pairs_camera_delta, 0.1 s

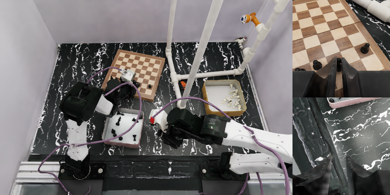R 77 159 835, -59 21 78, 34 -81 47, 25. L -46 -71 1100, 62 -57 54, 78 51 -35, 8. Camera 969, -1 -51 -86

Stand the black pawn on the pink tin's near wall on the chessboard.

R: position x=+0 y=+0 z=+0 grip=-1 | L: position x=+5 y=-19 z=-7 rotation rx=+6.2 ry=+2.8 rz=-0.3 grip=-8
